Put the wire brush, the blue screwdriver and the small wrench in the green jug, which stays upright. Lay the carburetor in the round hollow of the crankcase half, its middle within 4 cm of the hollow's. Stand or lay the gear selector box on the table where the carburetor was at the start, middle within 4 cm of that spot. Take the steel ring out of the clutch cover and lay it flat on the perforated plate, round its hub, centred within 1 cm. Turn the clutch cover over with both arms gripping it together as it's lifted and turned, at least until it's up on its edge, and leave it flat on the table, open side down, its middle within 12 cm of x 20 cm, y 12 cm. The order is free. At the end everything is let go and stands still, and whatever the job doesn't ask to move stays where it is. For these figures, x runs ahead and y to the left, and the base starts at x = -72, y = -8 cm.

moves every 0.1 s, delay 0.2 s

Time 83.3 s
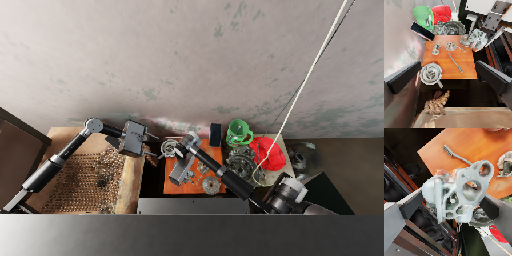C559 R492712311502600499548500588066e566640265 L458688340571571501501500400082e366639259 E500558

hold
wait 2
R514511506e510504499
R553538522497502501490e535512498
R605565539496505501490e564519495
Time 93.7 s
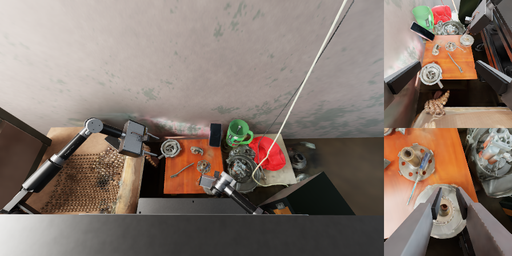C559 R535740314511591540597499476020e597651232 L458688340571571501501500400082e366639259 E500558

R511503499500495500500
R510502500500495500500
R510502499500495500500
R509502499500495499500
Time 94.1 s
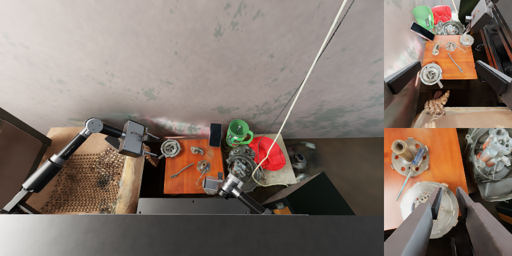C559 R539741313507591540599499485020e604651232 L458688340571571501501500400082e366639259 E500558

R508502500500496499500
R506501500500497500500
R506501499500497500500
R506502499500497500500
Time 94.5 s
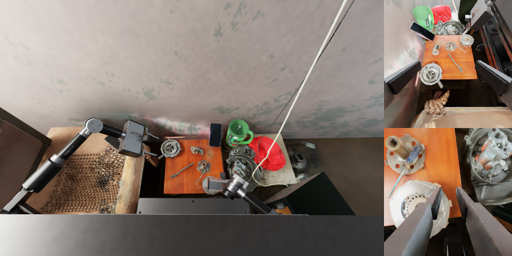C559 R542741313505591540600499490020e609651232 L458688340571571501501500400082e366639259 E500558

R506502500500497500500
R504501500
R504501500501498500500
R504501499500497500500
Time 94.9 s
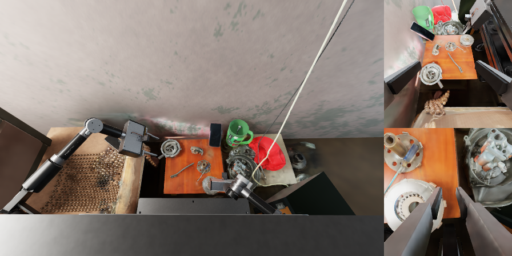C559 R544742313503591541600499494020e612651232 L458688340571571501501500400082e366639259 E500558

R505501499500497499500
R505501500500497499500
R505501499
R505501500500498500500
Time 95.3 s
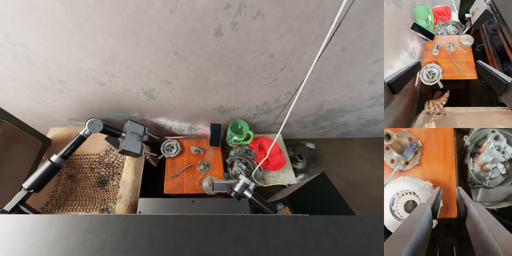C559 R545742312502591541600499498020e615650231 L458688340571571501501500400082e366639259 E500558

R505502500500497500500
R505502499
R502500500
hold
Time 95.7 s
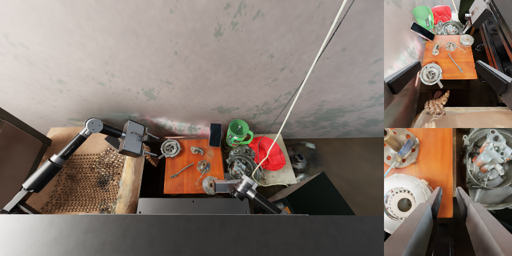C559 R547743312501591541600499501020e617650231 L458688340571571501501500400082e366639259 E500558

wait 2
R492490500500504500500
R484479502500508500500
R481485503501508501500
R483495502501508501500
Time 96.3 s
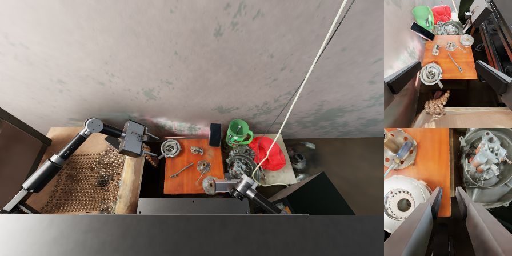C559 R545738313503591541600498496020e614650231 L458688340571571501501500400082e366639259 E500558

R485499500500507500500
R484499501500507500500
R485499501500507501500
R485499501499507501500
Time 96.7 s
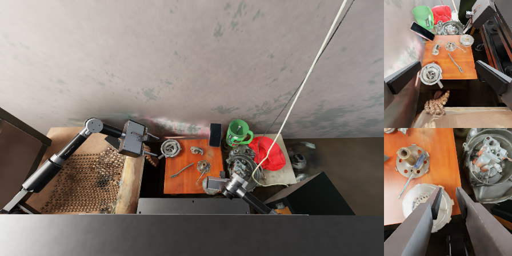C559 R539737313508591541599499484021e605651232 L458688340571571501501500400082e366639259 E500558

R486499501500507500500
R485498502500507500500
R485499501500507500500
R485499502500506500500
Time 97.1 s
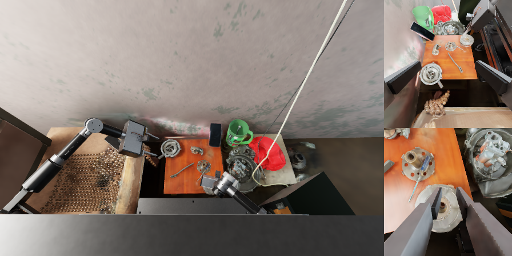C559 R533736314512591539597499474021e596651233 L458688340571571501501500400082e366639259 E500558

R485499501500506500500
R485499502500507501500
R484499501500507501500
R485499501500507500500
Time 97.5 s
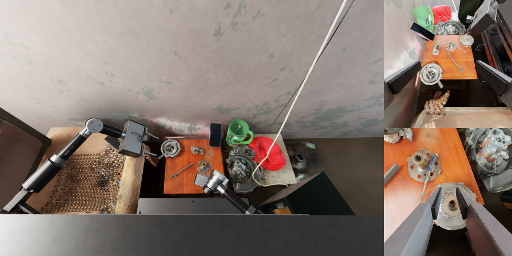C559 R528736314515591539594499466021e588651234 L458688340571571501501500400082e366639259 E500558

R485499501500507500500
R486500502500506500500
R487501501500505500500
R488502501500505500500
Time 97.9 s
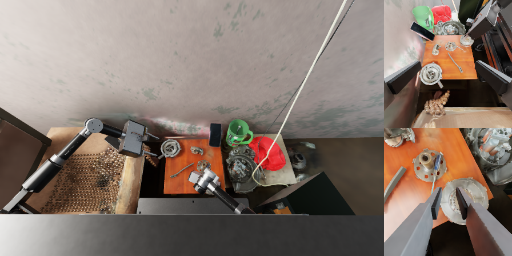C559 R522736315520591537589499455021e579649237 L458688340571571501501500400082e366639259 E500558

R490502501500505500500e490497513
R490501501500505500500e492497514
R492501503500504500500
R492501502
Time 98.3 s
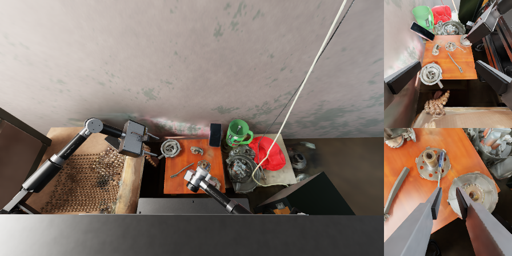C559 R518737315523591535585499448021e573647240 L458688340571571501501500400082e366639259 E500558

R493501501500503500500
R495502500500503500500
R495503500e498499509
R496503500500502500500e499499510
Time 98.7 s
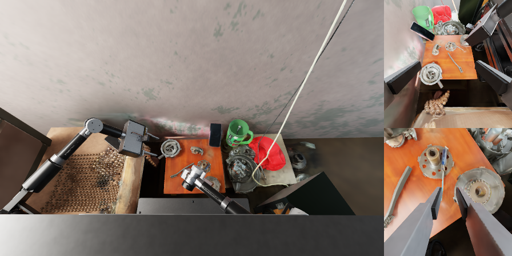C559 R515737315524591534583498445021e570646243 L458688340571571501501500400082e366639259 E500558

R497502502
R496503502500502500500
R496503501
R496503501
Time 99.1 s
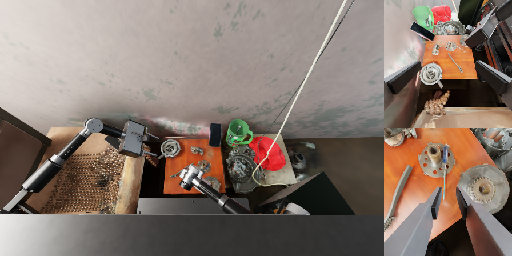C559 R514739315525591533582498442021e568645246 L458688340571571501501500400082e366639259 E500558

R497503501500502500500
R497503500e498498510
R496503500500502500500e499498510
R497502503
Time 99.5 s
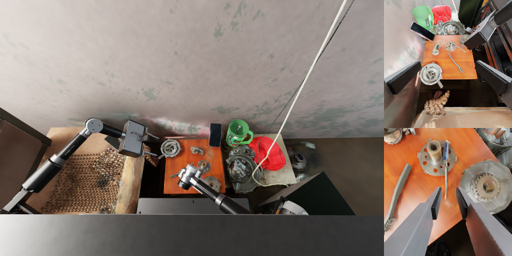C559 R512740316525591532580499440021e566644248 L458688340571571501501500400082e366639259 E500558

R497502502
R498501500
hold
hold
